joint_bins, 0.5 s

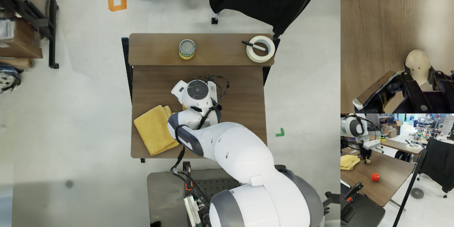R joints 6 51 5 -103 -10 155 -74, 613 132 15, 1 0 -100, -100 -5 -1, 30. Camera 419 225 1095, 16 -1 -99, -2 -100 0

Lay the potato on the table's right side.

120 110 131 116 132 122 130 0
